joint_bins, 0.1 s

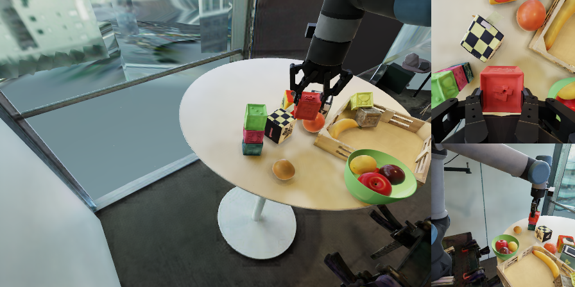R joints -192 -78 98 -109 -90 37, 571 15 201, -1 0 -100, -76 -65 0, 44. Camera 334 467 507, 57 -39 -72, -57 -82 0

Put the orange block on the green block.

131 131 119 135 128 128 12
